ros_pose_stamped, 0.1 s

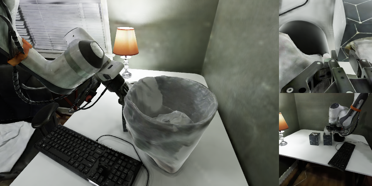R 614 -217 153, 23 -48 -85, 90 43 0, 28. Camera 173 -432 522, 78 33 -53, 39 -92 -1
pose: {position: {x: 0.6137, y: -0.2170, z: 0.1533}, orientation: {x: 0.513, y: 0.812, z: -0.150, w: 0.234}}
gripper: {position: 0.0280}

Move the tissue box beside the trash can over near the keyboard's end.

pose: {position: {x: 0.6162, y: -0.2203, z: 0.1402}, orientation: {x: 0.515, y: 0.811, z: -0.147, w: 0.233}}
gripper: {position: 0.0282}
